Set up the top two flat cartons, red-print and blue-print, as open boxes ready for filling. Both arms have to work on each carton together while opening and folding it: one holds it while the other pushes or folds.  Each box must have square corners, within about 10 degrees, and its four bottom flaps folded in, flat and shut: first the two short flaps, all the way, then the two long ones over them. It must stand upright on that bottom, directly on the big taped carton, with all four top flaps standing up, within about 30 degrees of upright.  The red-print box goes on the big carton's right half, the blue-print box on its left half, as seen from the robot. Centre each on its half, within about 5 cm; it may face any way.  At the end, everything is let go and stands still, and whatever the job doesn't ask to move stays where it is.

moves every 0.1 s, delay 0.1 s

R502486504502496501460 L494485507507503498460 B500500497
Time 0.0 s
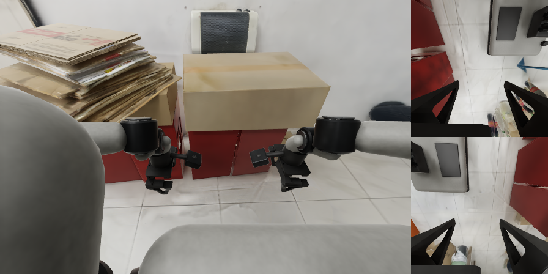C545 R555615323498600500497500600089e613526270 L468617321501600496501496400089e412527267

R508472510504493500460 L488469514514505496460
R511462513505491500460 L482460518518506496460
R512462514506491500460e497465477 L480458519518506496480
R511463512505491500473e495467476 L482459517518506495500e506461457
R512461515506491500488 L482458517518505496500e509466458
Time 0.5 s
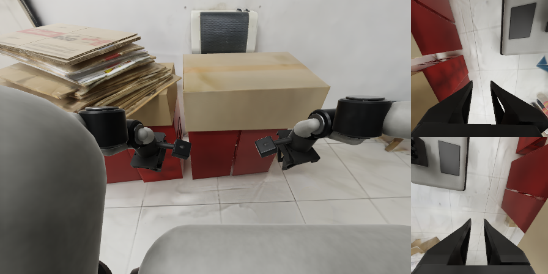C545 R555600326494600505480494598012e613517263 L462602328511597522489523403034e412515253

R513461516506491500500 L480456520519505496500
R513464512504492501500 L480455522519505496500
R513465511504493501500 L480459518518505496500
R513464512505492501500 L480459519518505496500
R512464511505492500500 L481458519518505496500
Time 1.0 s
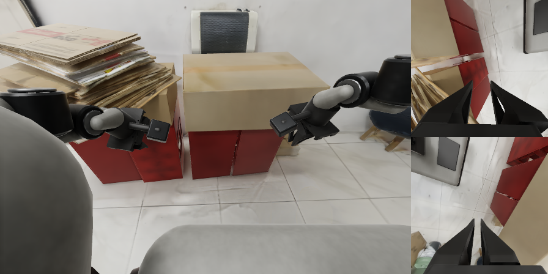C545 R559580333490599513461484591011e611508253 L454581337524583550481554418034e416505236

R512464511504492500500e494486485 L481458519518505495500
R511463511504492501500e494487487 L482458518518506495500
R511460514506492501500 L481458518518505495500
R507461513506490501500 L483458518518505496500
R509465510504491501500 L483457518518506496500
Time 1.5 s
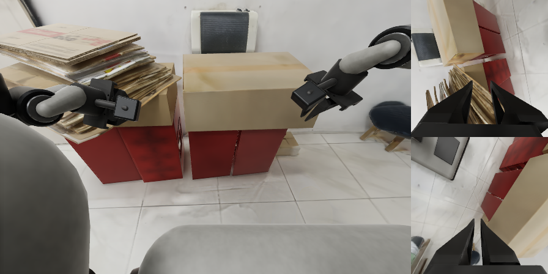C545 R561563339485597518447476581011e610503249 L446562346538562569480578441034e417502232

R511465511504492501500 L484457518519507496500
R510463511504491501500 L483458518519506496500
R509463511504491501500 L487460517518507495500
R509464511505492502500 L487459517517507495500
R505479506503495501500 L492477510510504497500
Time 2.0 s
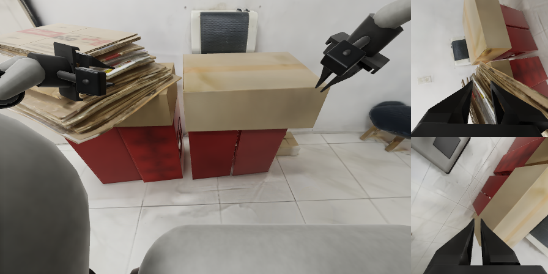C545 R565546344479595522436470571011e610502249 L438543353549537579481593468034e417502234

R504493502 L499492504503501499500
L504499500
R502500500 L503499500
R503500500 L503499500
R503500499 L503499500
R503500500 L503499500
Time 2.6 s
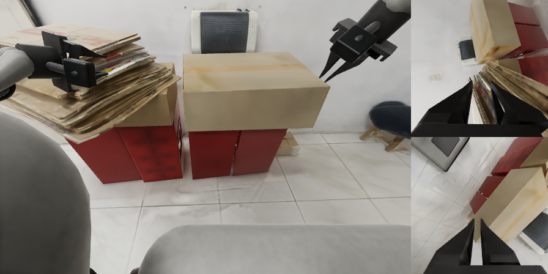C545 R565545344479595523435469570011e609501249 L437541355550535580482594471034e416503236

R502499500 L502499500
hold
hold
hold
R500493500e500493500 L500493500e500493500
R500486500e500486500 L500486500e500486500
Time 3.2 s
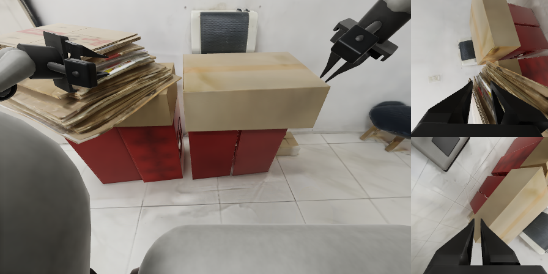C545 R566544344479595522436470570011e609500249 L439539355551534579481594472034e416501236

R499479502e501480501 L496488498e500482499
R498477501e502477501 L493486498e499479500
R498480500e502477501 L498470502e500477500
R500478501e502477501 L498477500e500478499
R500477501e503475501 L496485499e499479500
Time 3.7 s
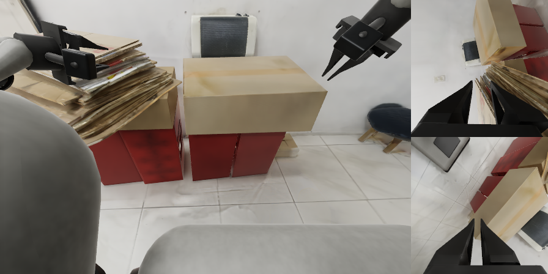C545 R569539343479595523436469570011e611497247 L442537353551535578482594470034e419498235

R499480500e502476501 L497474502e499477501
R501479501e501477500 L498468502503500501500e500476499
R501477502e502477500 L497482498e500478499
R499477501e503475501 L496489498e499479500
R499480500e502476501 L498471502e500477500
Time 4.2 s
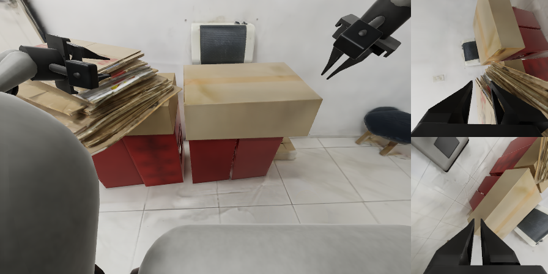C545 R570540342478595522434469569011e615498247 L443540350550536579483593468034e422499233

R502480501e501477500 L498466503e500477499
R502477502e502477500 L496482499e500479499
R500477502e502475501 L496487499e499479501
R500480500e501476501 L499470502e500476500
R501486501e501483500 L498473502e500482499
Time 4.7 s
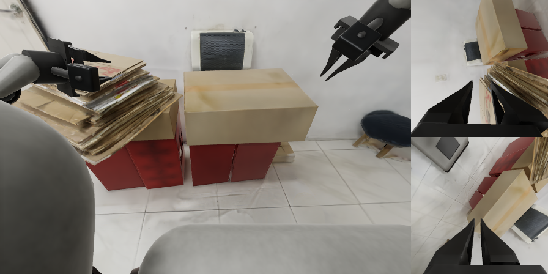C544 R568541343479595522436470571011e610499248 L441535356552534579480594473034e417500237

R500488503e502490501 L496498498e500492499
R499496501e502494501 L496505499e499497501
R502502500e501498501 L499489503e500498500
R502502501e501499500 L497492502e500498499
R501501501e501499500 L497496501e500499500
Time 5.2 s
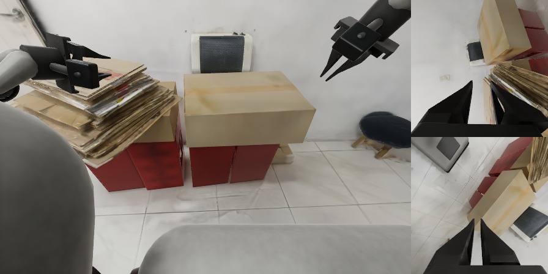C545 R569544342479595522436469570011e611501247 L442541354552534578482594471034e418502236

L497498501
hold
L498500500
hold
hold
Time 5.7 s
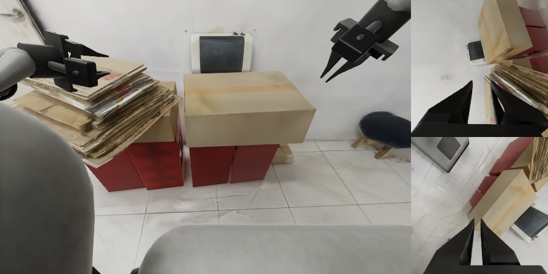C545 R569544342480595522436470570012e611501248 L441541354551534579482594471034e418502236

B504502501
B508505502
B512508503
B515510504
B516510504
B516511504
B516510504
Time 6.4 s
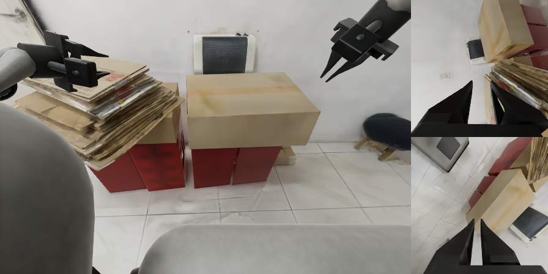C545 R568544344480595523436470570012e611501249 L440541355551534579482594471034e417502237

B516511505
B516511504
B516511504
B516511504
B516511504
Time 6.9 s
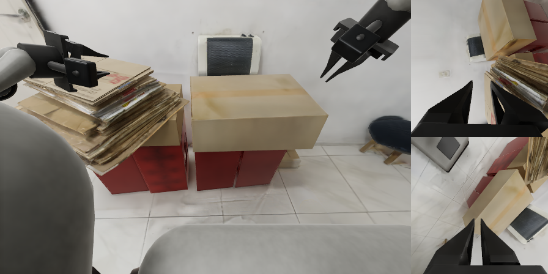C545 R567545342480595523436470570012e609502247 L439541354551534579482594471034e416503235

B516510505
B516510505
B516510504
B516511504
B516511504
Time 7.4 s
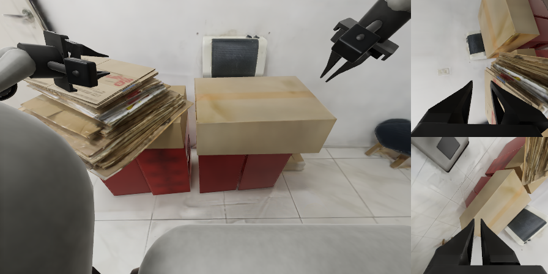C544 R568544344479595522435470570012e612501250 L440541354550534580482594471034e418502235

B516511504
B516511505
B516511505
B516511504
B516511504
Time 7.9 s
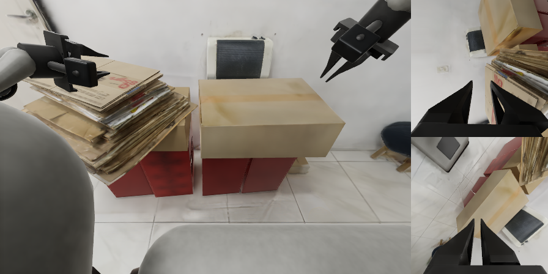C545 R565547344479595522435470569012e610504250 L437543353550534580482594471034e416505234

B516510504
B516510504
B516510504
B516511504
B516511505
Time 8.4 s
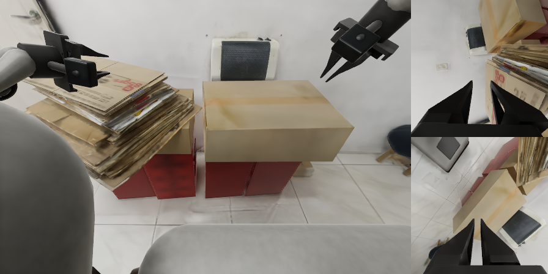C545 R570543342479595523436470570012e613500247 L442539354551534579482594471034e419501235

B516511505
B516511504
B516511504
B516510504
B516510504
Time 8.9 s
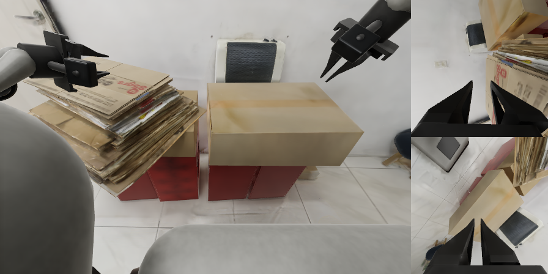C545 R571543341479595522436469570012e614500246 L443539352551534579482594471034e420501233

B516510504
B516511505
B516511505
B516511504
B516511504
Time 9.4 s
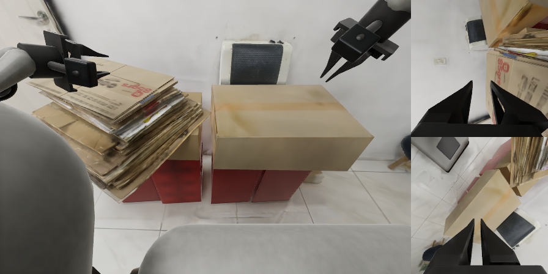C545 R569542344479595523436469570012e612500249 L441539356551534579482594471034e419501237

B516511504
B514512507
B512514509
B510516511
B509517512
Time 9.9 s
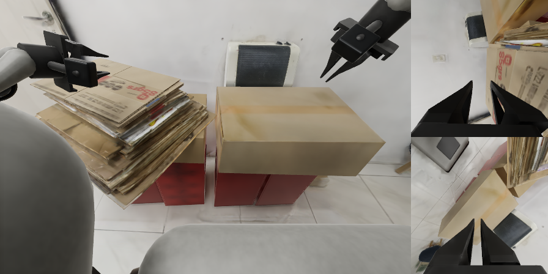C544 R567544342479595522435469570012e611501248 L439541352550534580482594471034e417502233

B508518513
B508518512
B508518512
B508518512
B509518512
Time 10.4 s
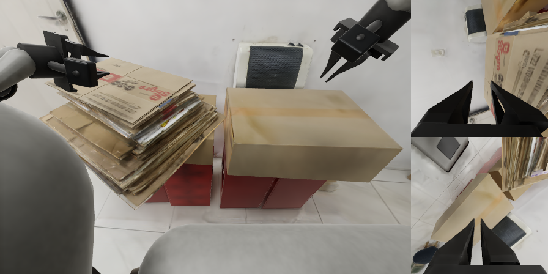C545 R572542342479595522435469570012e615499248 L443539352550534579482594471034e422500234

B509518513
B509518513
B508518512
B508517512
B508517512
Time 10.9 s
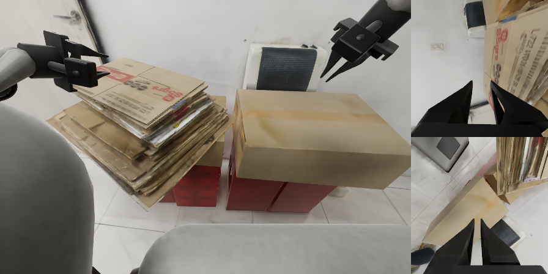C545 R568545344479595522435469570012e612502249 L440541354550534579482594471034e418503235

B508517512
B508518512
B508518512
B508518512
B509518512
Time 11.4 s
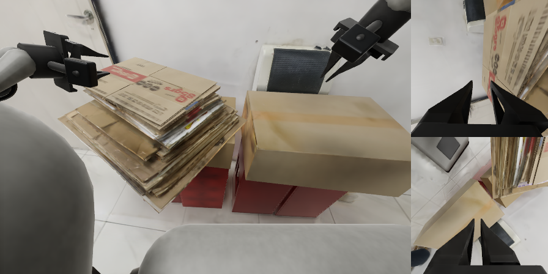C545 R566543343479595522435469570012e610500248 L438539353550534580482594471034e416501234

B509517512
B509517512
B508518512
B508518512
B508518512
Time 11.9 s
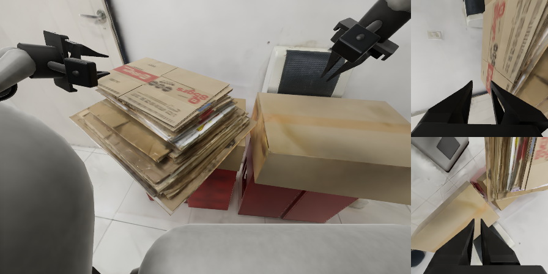C545 R567543341479595522435469570012e611500246 L439539351551534579482594471034e417501233

B508518512
B508517512
B508517512
B509517512
B509518512
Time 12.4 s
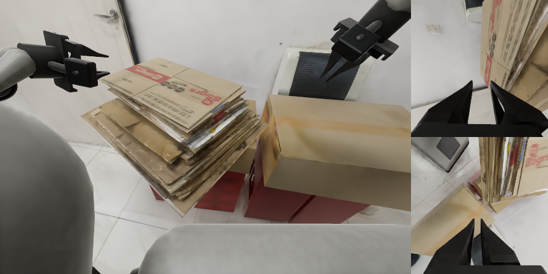C545 R568544342480595523436469570012e610501247 L440541353551534579482594471034e417502235

B509518512
B509518512
B508518513
B508517512
B508517512
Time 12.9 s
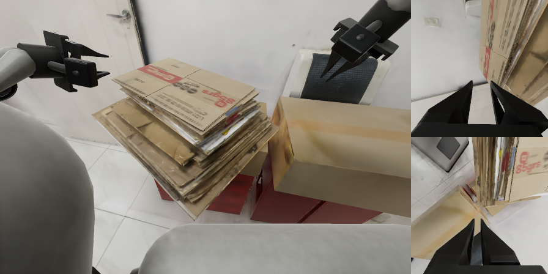C544 R566545349479595522434469569012e611502255 L438542358549534580482594471034e418503239

B508517512
B508518512
B509518512
B509518512
B509518512
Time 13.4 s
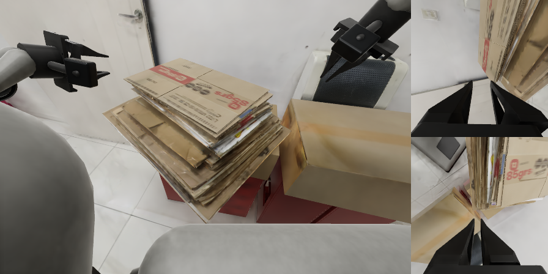C545 R566544340479595522435469570012e610501245 L438540350550534579482594471034e417502231

B508517512
B508517512
B508517512
B508517512
B509518512
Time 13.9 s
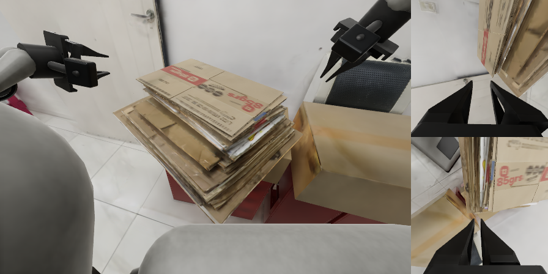C545 R566543341479595522435469570012e609500246 L438540352551534579482594471034e416502233

B509518512
B509518513
B509518513
B508517512
B508517512
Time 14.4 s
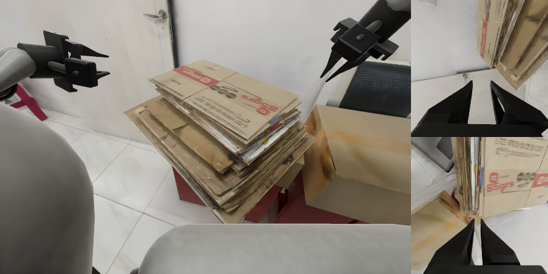C545 R566544342479595522434469569012e611502248 L437541351549534580482594471034e418503232

B508517512
B508517512
B509518512
B509518512
B509518512
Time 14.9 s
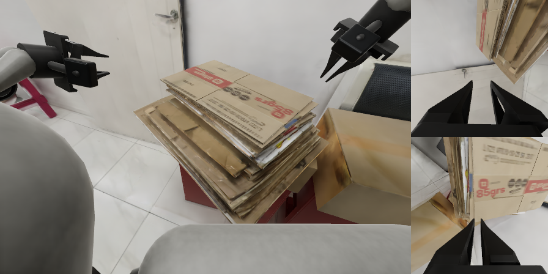C545 R567543346479595522435469570012e611500251 L438540356550534579482594471034e418501238

B507513508
B504508505
hold
hold
hold
